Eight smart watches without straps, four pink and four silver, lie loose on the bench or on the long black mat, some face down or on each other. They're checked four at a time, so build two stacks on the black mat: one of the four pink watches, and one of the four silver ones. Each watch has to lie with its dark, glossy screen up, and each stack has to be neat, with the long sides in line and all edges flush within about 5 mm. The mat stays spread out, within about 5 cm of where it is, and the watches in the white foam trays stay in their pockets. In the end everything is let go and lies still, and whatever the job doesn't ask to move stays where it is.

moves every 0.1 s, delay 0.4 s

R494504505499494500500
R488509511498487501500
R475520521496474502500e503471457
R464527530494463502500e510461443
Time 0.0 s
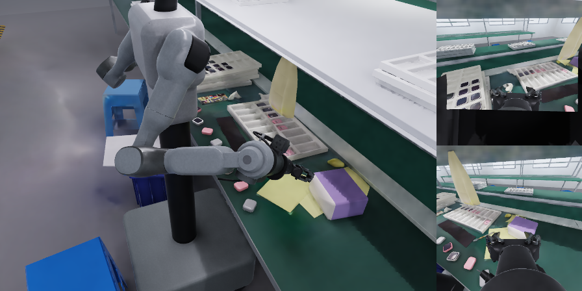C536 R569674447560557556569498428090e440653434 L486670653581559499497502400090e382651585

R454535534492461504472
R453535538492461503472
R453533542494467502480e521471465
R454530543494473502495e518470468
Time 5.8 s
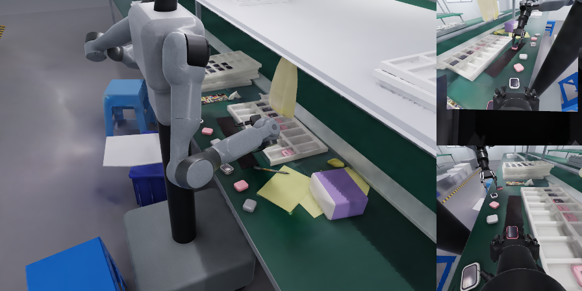C536 R527719543477570567594498534042e475661432 L467715603547573450426502433063e364627598

L502501501500500500463
L501500500500500500463
L500500500500500500474
L500500500500500500484
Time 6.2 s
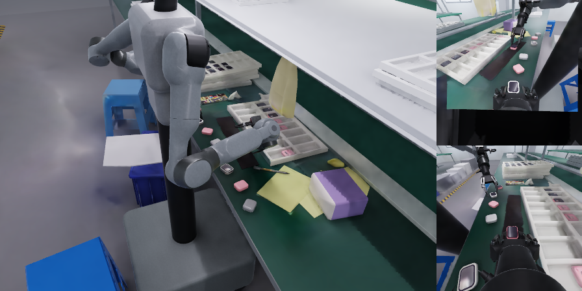C536 R528720543478570567594497534042e473662434 L471720597547572450425502433063e367631598

L500500500500500500484
L500500500500500500484
R500500500500500500517
R500500500500500500517
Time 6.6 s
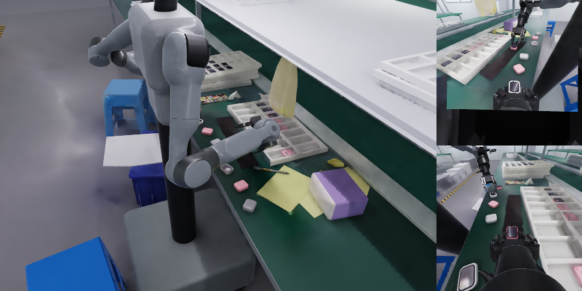C536 R528720543478570567594498534042e473662434 L471720597547572450426502433042e367631598

R500500500500500500514
hold
hold
hold
hold
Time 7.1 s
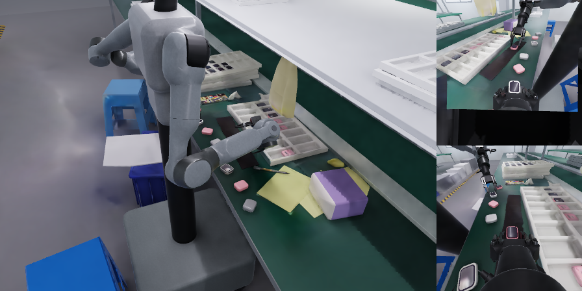C536 R528720543478570567594498534055e473662434 L471720597547572450425502433042e367631598

R501498498 L502488499
R501496496 L504475499500501500490
R498482489 L519479491500508499490
R494470482500499499500 L533490483501514499490
R473478491500498499516 L549495474500520499490
R451491503500497499516 L557497468500523499490
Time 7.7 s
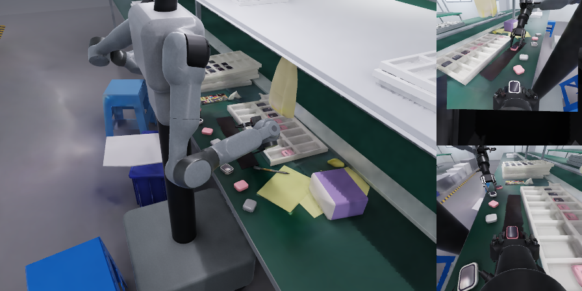C536 R528720543478570567594498534057e473662434 L471717597547572449426501433042e368632599

R443499511500497501511 L561499469501524499490
R447500513501497501500 L561500468500525500490e587530541
R467499509 L554500474500521500490e582520532
R483498505 L543501480501517500490
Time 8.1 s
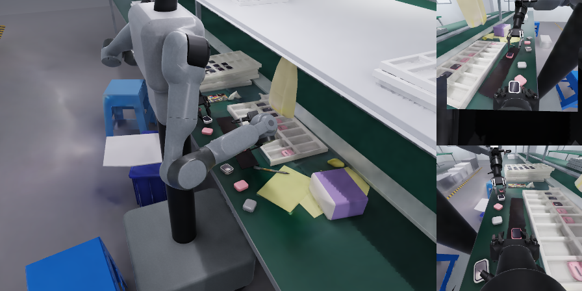C536 R521712539478571567594496535066e469659429 L486713589535572440413502452042e381638612

R496499502 L525501487500510500490
R498499501 L512500494500504500490e520494514
Re496502505 L502502501e506489515
R500498501e497503505 L499502502
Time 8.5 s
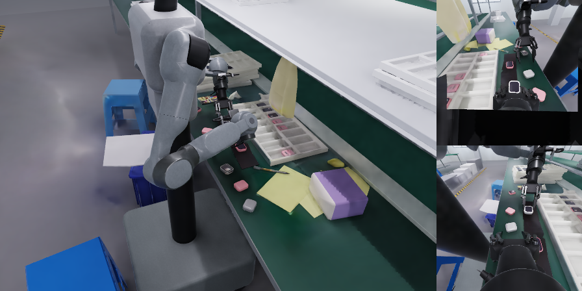C536 R505712542475570566592497538072e459656427 L509713578514572432402502482042e411650626

R500497502
hold
hold
hold
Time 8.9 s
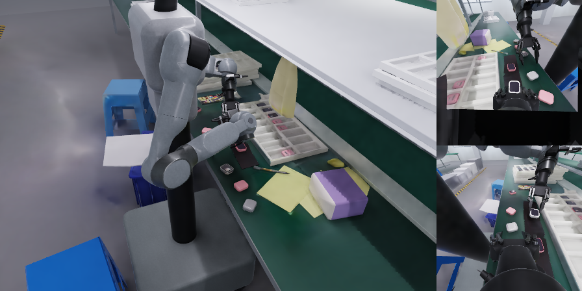C536 R504712543475570566592497538072e458656427 L514713576509573432401502489042e421650629

R498504504 L500508495
R497509508 L501515489
R493517516 L500514490e503498504
R492522522 L499511495e502493509
R491519521e488513529 L499507502
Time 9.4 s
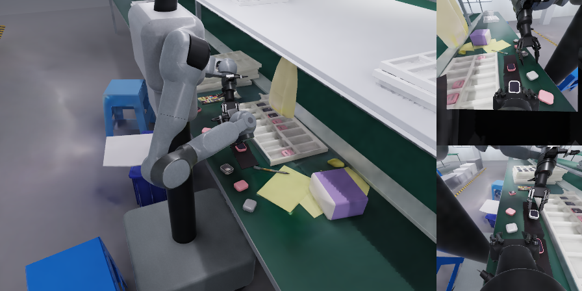C536 R504712543475570567592497538072e458657428 L514713576509573432401502489042e422650629

R494514517e486511528 L500504500
R497506512
R498502504 Le501492509
R500501501500499500460 Le501492509
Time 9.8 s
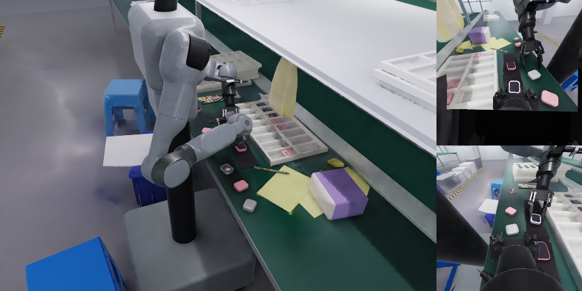C536 R501719549475571566592496538072e456659432 L514718573509573432401502488042e423650630

R500501500500499500460e499502506 L499500501
R501501500500500500463e498502505 L500500499
R502500501500501500473
R500501500499500500473
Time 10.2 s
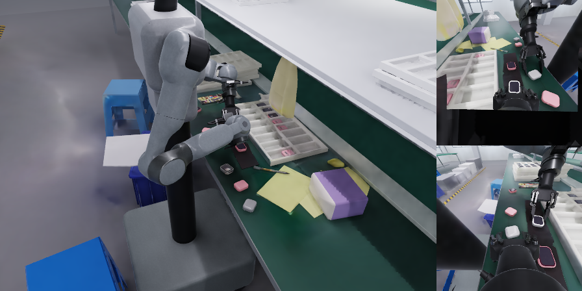C536 R500721552475570567592497538067e453661438 L514719573510572432401502488042e424649632

R499501500499500500473
L500500500499499499517
L500500500499499500517
L499500501500500500514
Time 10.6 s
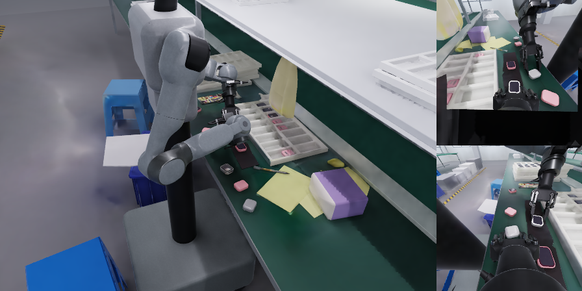C536 R500721552475570567592497538052e452661439 L514719573509573432401502489042e424648633

hold
hold
hold
hold
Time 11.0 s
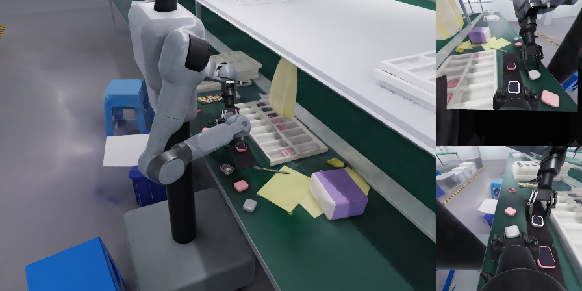C536 R500722552475571566592497538052e452661439 L514719573510572431401502488056e423648632

R500486500501500501490 L500498502
R501472500 L499495503
R509457499509500500490 L496477508496498502500
R513449497515501500490 L493461511491497503500
R519445490520503500490 L493455493481492506500e488486510
R521438489525503501490e498484473 L491454469471488510500e485495501
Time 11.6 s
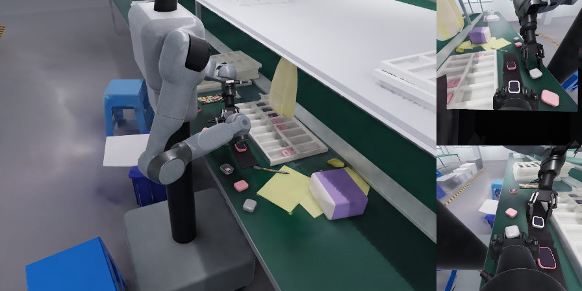C536 R499718552474570566592498538052e452661439 L514718573510572432401503488058e423647633

R525440486526504502490e504484471 L488454461466486515511
R524442485525503502490 L490450462463485518511
R524443487525503502490 L493446467462485521507
R524440489526504502490e508495488 L494445472461485523500
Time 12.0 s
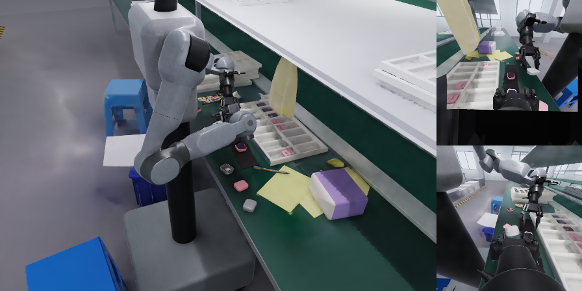C536 R504695553474549583593490535052e450658436 L512701571512555418402492480058e419643636

R525438490527504503490e513496486 L497445479461485524500
R521441488525502502490 L497447483461486525500e464502473
R520448491522503501490 L498450491462488526500e464498474
R519452494520503501490e515503498 L498452494462490526500
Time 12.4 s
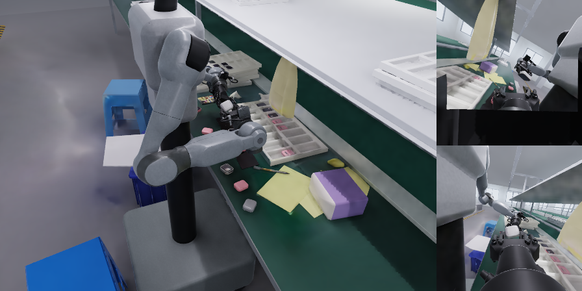C536 R513667548476510597595480525052e450655430 L509678557524509403416452475068e409646629

R513470497513502501490e518497488 L499457499463491524500
R505490498504500500490 L498461501464492522500
R502497498 L499474502475494515500e479484496
R502499499e510494489 L498484500485497509500e492484514
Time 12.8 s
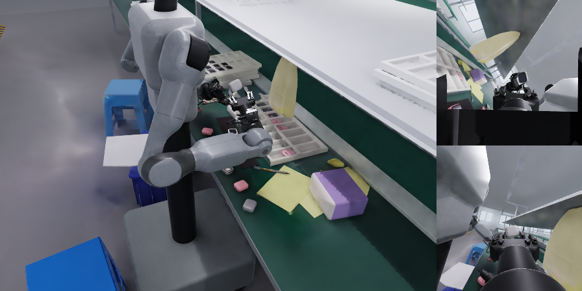C536 R521643545481474595596477513052e454656429 L510656552548469418446416500068e394647617

R502499499e510495489 L498494498494500504500
L497498496
hold
hold
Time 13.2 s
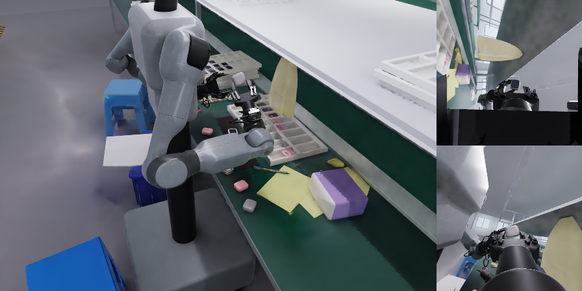C536 R523638544482467592597476510052e458655426 L510643554567454442468412534068e383643609

hold
hold
hold
hold
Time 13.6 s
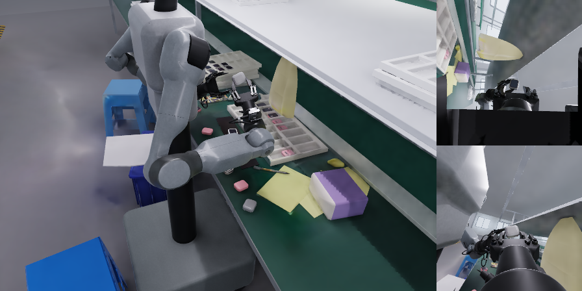C536 R523638544482467593597476511052e459654424 L510642554568453444470412537068e383642611

hold
L504497497
L509495494
L516488488e514507510
Re506497494 L522484483e519510511
Re506497494 L516486484
R498502500 L511489490
L506495496
L502497499e504499507
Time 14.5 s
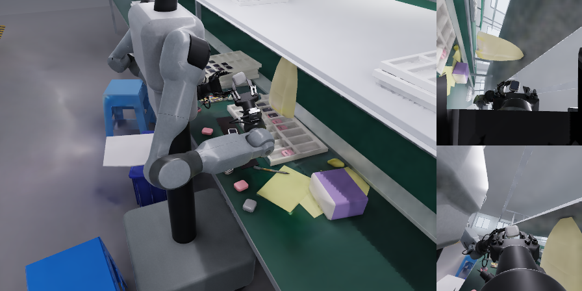C536 R523638544482467592597476510052e460654423 L515639550569453444470412537068e385644611

L500499500500500501460e503497508
L499499499501501500460
L500499499501501500469
L500500500500500500481
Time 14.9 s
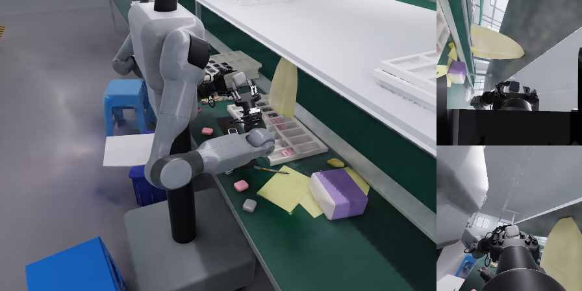C536 R523638544482467593597476510052e461653422 L519636547568453444470412537068e389647612

L500500500500500500481
L500500500500500500481
hold
hold
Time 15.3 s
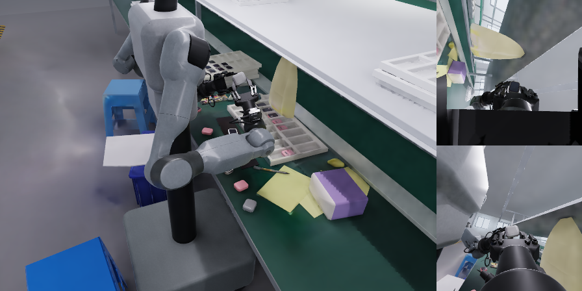C536 R523638544482467592597476510052e461653422 L519636547568453444470412537045e390646613

R500500500500500500517
R500500500500500500517
R500500500500500500514
R500500500500500500505
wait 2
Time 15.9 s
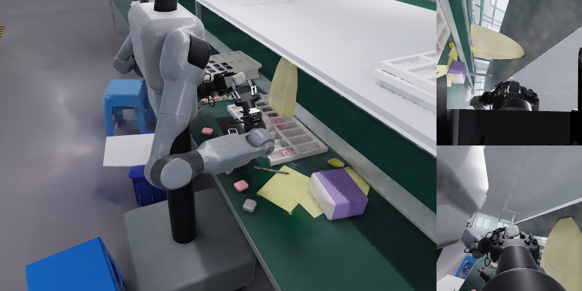C536 R523638544482467592597476510058e461653422 L519636547568453444470412537045e390646613

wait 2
R501500499
R503511482499499500500
R505521466497498499500 Le505497511
R503541468488495498500e517478472 L499506502506500496490e508495516
R497553476483492496500e527476470 L498511503513501493490
R492562477479489495495 L497526509525500486490
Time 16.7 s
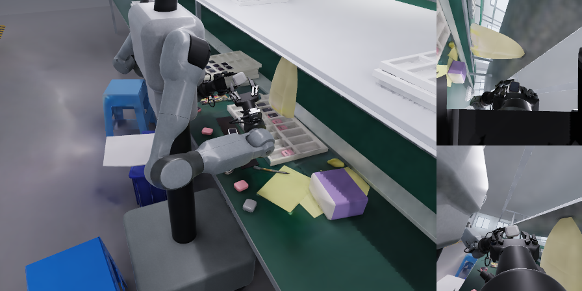C536 R523638543481466592596476511068e461652421 L519636546568453444471412537045e390646614

R490566476477489495495 L495536513535500478490
R493564474477489495500 L496547520539502476490
R494562471477489495500e533476481 L495551522540504476490
R497560468477490494500e533474481 L496556527541506477490
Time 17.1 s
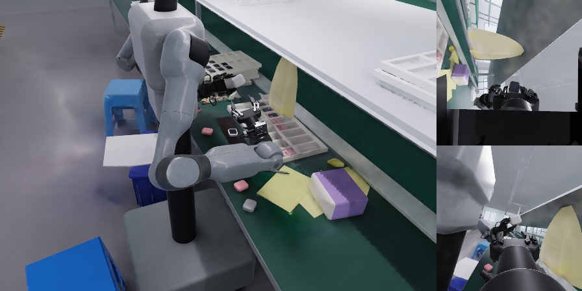C536 R522655531472483595594476523067e468645412 L517639546563456436463410525044e393645619

R497560463477490494500 L496557530542508479490e515489521
R500557461477491495500 L497557536540510482490e513488519
R501555459477491495500 L497554538538511483490
R503544464481492495500 L497554543537511486490
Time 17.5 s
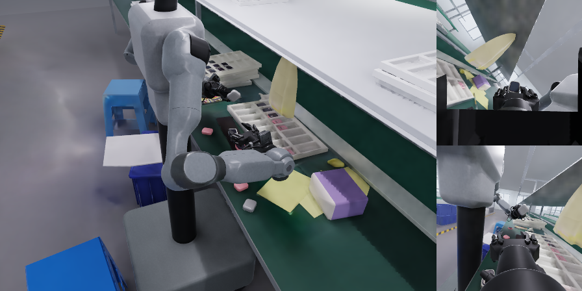C536 R519682521458517589587481545064e478638405 L513659552547481414433429479044e400641629

R503535469485494496500 L496551543535511490490
R503519482491497498500 L497547547534510493490
R502507493496499499500 L496542549533510494490
R502502499 L497531539525508497490e504493506
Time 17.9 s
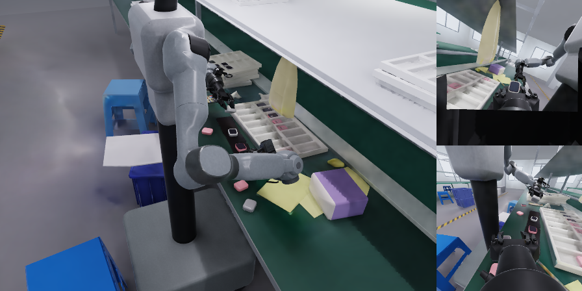C536 R518706505449548572579492561064e487632402 L510685566533525409413470460044e406635638

L497521529518506499490e503499502
R501499501 L500509513509503499490
R501499501 L501499502
R501499501 L500498500
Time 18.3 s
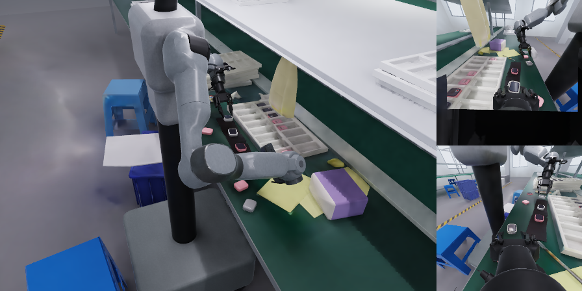C536 R518714498448557564576498565064e489631402 L508705585525565428406497466044e409629644

hold
hold
L501498501
hold
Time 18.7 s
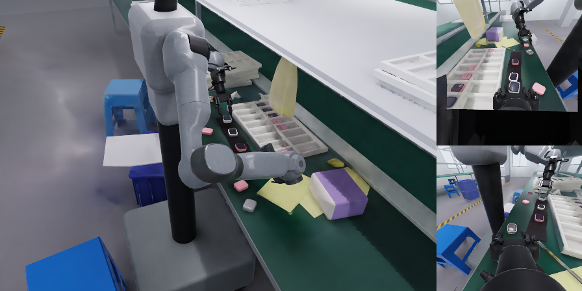C536 R518714498448557563576498565064e489631402 L507709590522573435405502469044e410629644

hold
hold
hold
R497503504 L502501493
R494506508 L504502487
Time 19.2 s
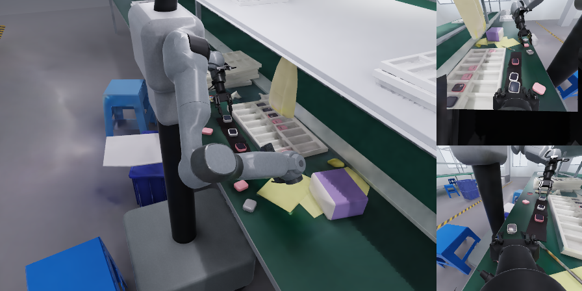C536 R518714498448557563576497565064e489631402 L508709591523573435405502469044e410629644

R486512517 L509503472
R481517523 L514505461
R482513521 L513505460499501499490
R487508516502499501500e487520513 L511505467
R494504508e488516511 L506507483
R499501506 L503507491e503511491
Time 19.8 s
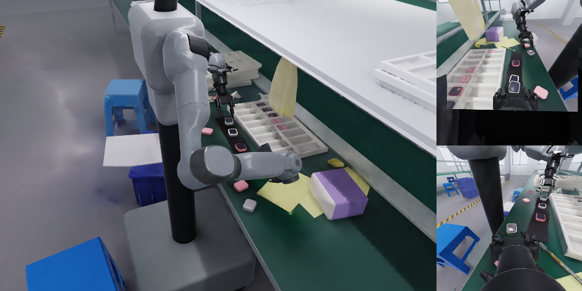C536 R515718502449558563576497565064e488634403 L510710584523573436405502469044e412632642

R500501502501501501461 L501507499e501508494
R499501500500501501461 L500504499
R499500500500500500472 L500502501
R499500501500500500484
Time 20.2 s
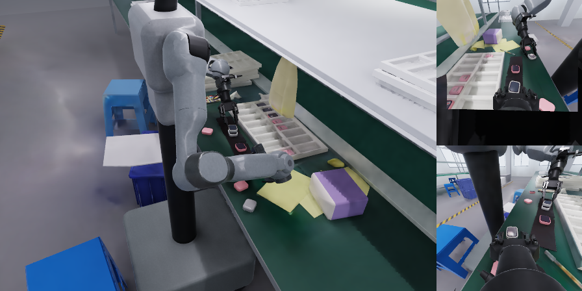C536 R511721507447557563575497566064e484640407 L514712573523572435405503470044e416639638

R499487503500501500484
R500475504500501500484
R505477519500506500490 L500501500499500500517
R509485533500512500490 L500501500499500500517
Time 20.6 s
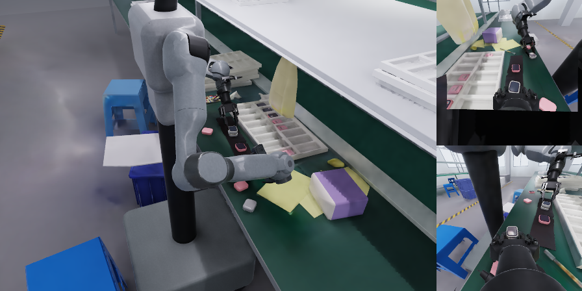C536 R512721507448557563576497565042e484640407 L514714573523572435405503470044e416641637

R511487552501517500490 L499498502500500501514
R513487563501520500490 L499495503
R513484568502521500490e466536535 L489483515500505500500
R513483569502521500490e460542546 L478473527500510499500
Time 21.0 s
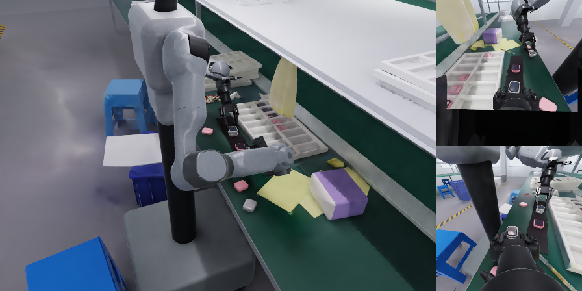C536 R514714512453557567581498559042e482639407 L514714573523572435405503470051e415641637

R513483562503519500490 L463484529501523498510
R509485551503514500490 L447500522501535499510
R504491529502507500490e477519534 L449510517501533501506
R500493514502502500490e477515529 L457511515501528501500
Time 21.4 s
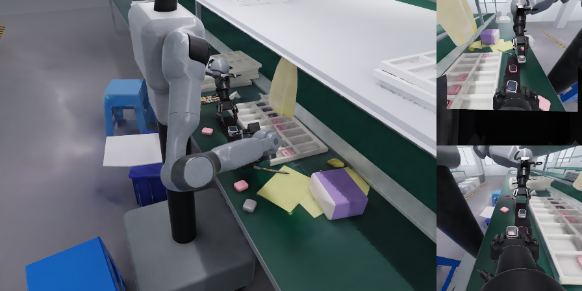C536 R520710534474559576594498533042e474648415 L510709576518572433403501475060e415638639

R502495507502503501490 L475506508500517500500e511489510
R500498503 L491503503500506500500e509486511
L496501504
Re495502506 L498501501
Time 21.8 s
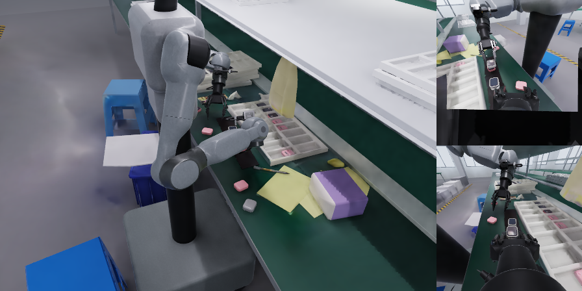C536 R523707550487558581598497518042e464658428 L491708586488572432402503520069e417632645

Re495502506
hold
hold
hold
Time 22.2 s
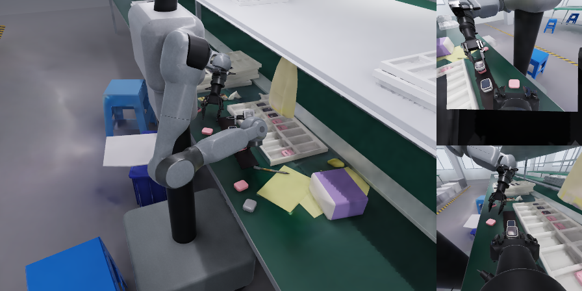C536 R524706551488557582599498516042e461660432 L486710587481573434405502530069e419629647

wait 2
R499501506 L499504496
R498502513 L498508492
R495503529 L495516483
R493505540e493515537 L493523477e507505499
R492504544501501500490e490515542 L492520479e508502501
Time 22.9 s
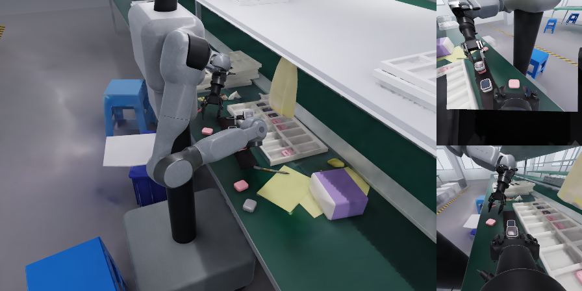C536 R524706551489557582599498515042e460661434 L486710587481573434405503530069e419629647

R493502544 L493514487
R495504529 L499506493
R497507515 L499502496
R500507505e495502510 L500501499500500500460
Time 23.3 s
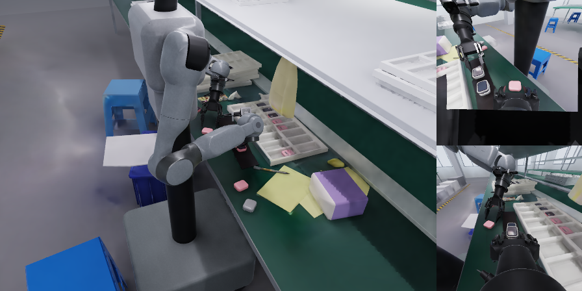C536 R522709562489558581599497515042e459664442 L484717581481572434405503530069e420630646

R500504502e495501508 L500501499500500500460e506494505
R501501502 L500501499500500501468e506494505
L499500502500501501476
L500487499499500500476
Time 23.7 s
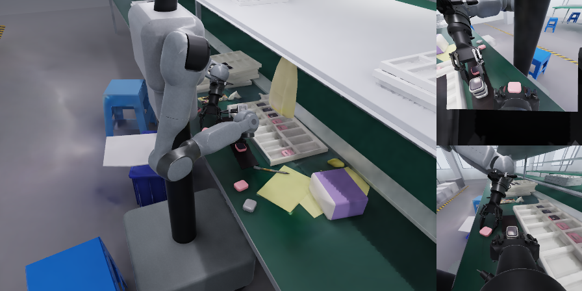C536 R520711571490557582599497514042e457667450 L484719578481572434405503530063e421631646

L501474497499499500476
R500501500500500500517 L505465485492494503490
R500501500500500500517 L509461472485489505490
R500499498500500500514 L512459463478484509490
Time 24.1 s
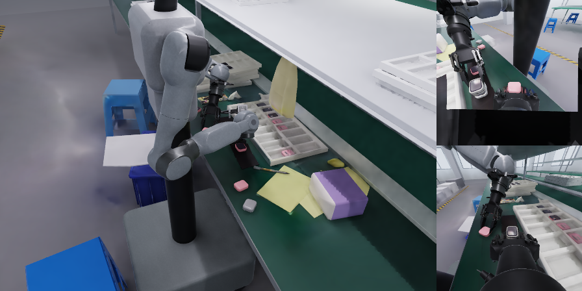C536 R520711572490557582599497514042e457667452 L483718578480572434405502531050e422629647

R501498497 L516455457473480513490
R501480483503498500500 L520453460472478517490
R501463469506497501500 L521450463471478519490
R500451463514494502500 L523448470470479522490
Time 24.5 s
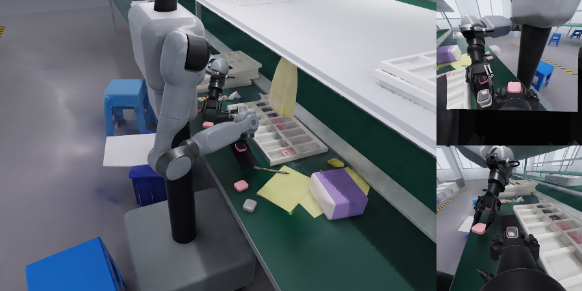C536 R520712572490557582599498514055e456667451 L486703569485558420402500518050e420627648

R494444466521490503500 L524447473468480525490
R499445465524492502505e509486464 L527447479468481527490
R503445466525495502505e510485464 L525447483467483529490
R506450463523497501500 L525450489466485530490e479513482
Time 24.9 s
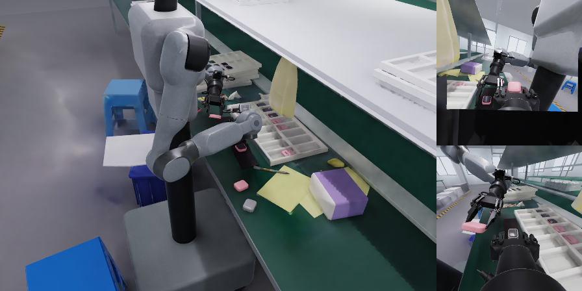C536 R519700565485548586598498519057e456665446 L494681553505517402403476491050e416630645

R509447464524500500500 L523453492465488531490e477513479
R513446465524503498500e498488480 L522456496464491530490
R515446465524505497500e499486477 L520458498463493529490
R513457467518505498500 L514468499470496522490
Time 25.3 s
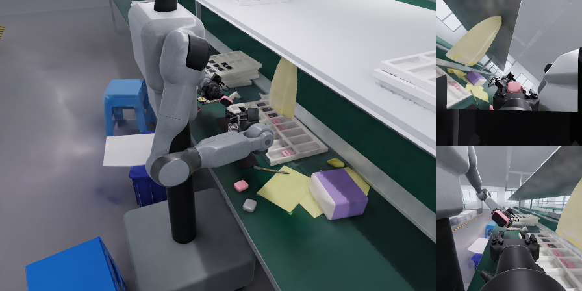C536 R518674553473512596596492528061e458661435 L506658546535477409426433488050e410635640

R513464471515506498500 L508475498476498516490
R508477482510504498500e502489483 L505488498487499509490e492505490
R504491493504502499500e509486476 L500495495496501503490e496504494
R498500497 L501500497
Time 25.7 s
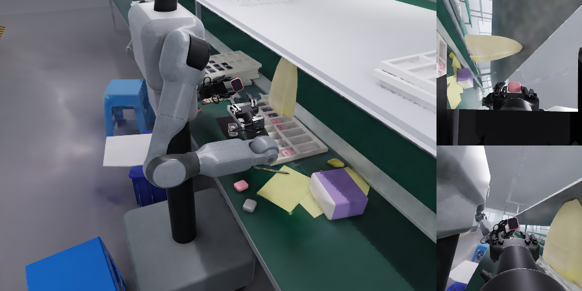C536 R523650539477477595596480518061e457657429 L517641547562456435461411523050e401639632

R498501499 L500500497
L500500496
L500500496
L500500497
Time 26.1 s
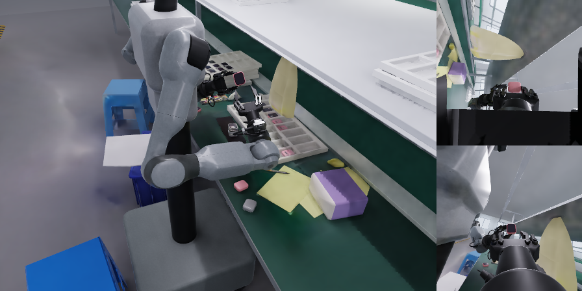C536 R526642533481466592596475511061e457654424 L518636548569453444470412536050e398641628

hold
hold
hold
hold
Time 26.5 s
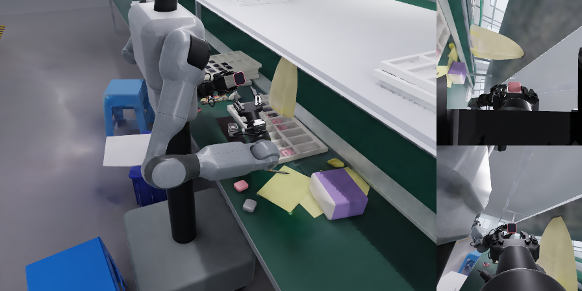C536 R526642532481467592596476511061e457653424 L518636547568453444470412537050e398641628

hold
R499497505
R498495511
R495491521e509496491
R494487529e511498493
R490491523
R494492516
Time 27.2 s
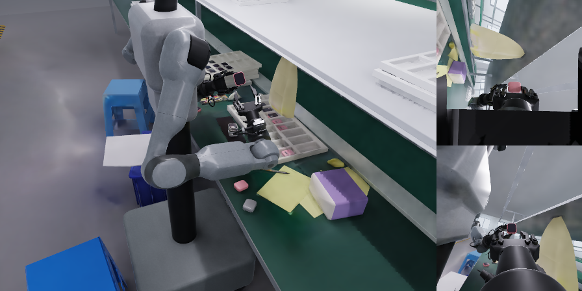C536 R525642534481467592596476511061e458653423 L518636547568454444471412537050e398641628

R498496508
R499497503
R501499501501501500463
R501499501500501500463
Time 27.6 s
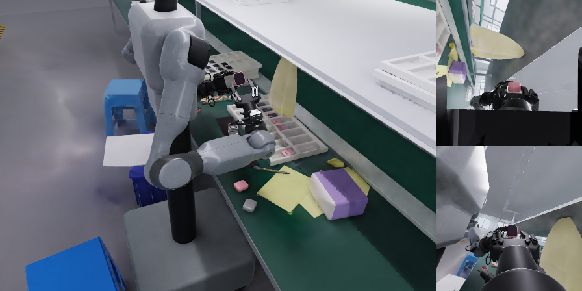C536 R523638543481467592596476511061e460653422 L518636547568454444471412537050e398641628

R500500501500500500474e502498497
R500500500500500500484e503498497
R500500500500500500484
R500500500500500500484
